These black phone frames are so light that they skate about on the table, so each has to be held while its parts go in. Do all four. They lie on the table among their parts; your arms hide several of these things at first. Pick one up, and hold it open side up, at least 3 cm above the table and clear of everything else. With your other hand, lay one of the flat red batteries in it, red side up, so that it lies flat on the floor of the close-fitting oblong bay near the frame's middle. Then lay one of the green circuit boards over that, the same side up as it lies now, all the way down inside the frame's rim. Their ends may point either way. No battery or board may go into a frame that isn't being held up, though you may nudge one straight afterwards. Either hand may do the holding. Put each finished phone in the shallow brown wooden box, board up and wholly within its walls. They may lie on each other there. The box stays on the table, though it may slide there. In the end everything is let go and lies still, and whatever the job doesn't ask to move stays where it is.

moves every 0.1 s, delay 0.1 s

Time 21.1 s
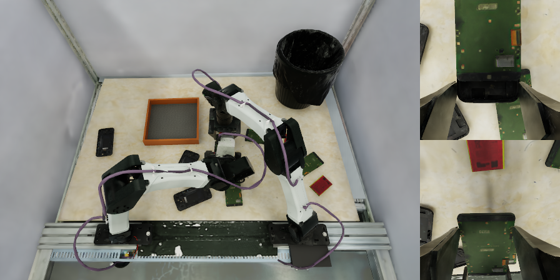C561 R504717371501598517600500496063 L503722340505568573600500494070

R499496501
hold
hold
hold
hold
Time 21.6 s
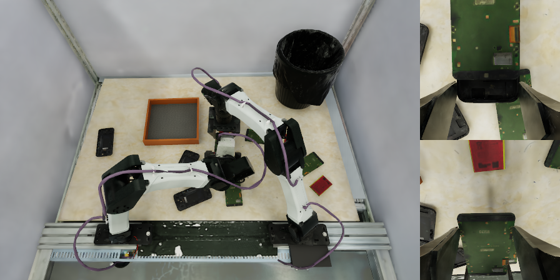C561 R503716372501598518600500495063 L503722340505568573600500494071

R499500497
R499501494
R500502489501499501490
R501502485
R502502483
R501495489502500503490
R499492493504501504490
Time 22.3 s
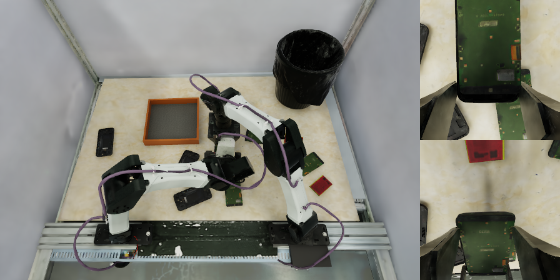C561 R503719367503599515600497497063 L503722340505568573600500494071

R500494494504501504490
R500497493503501503490
R500499493503500503490
R499500494503500503490
R500498496503500503490
